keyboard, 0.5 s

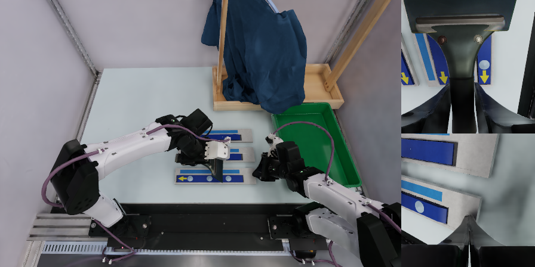R 191 829 318, -45 74 50, 89 44 14, 0. L -34 741 333, 37 93 4, -7 7 -100, 28. Camera 858, -2 86 51, 100 2 0

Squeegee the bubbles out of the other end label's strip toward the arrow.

L> d59 f16 s20 k2 x28
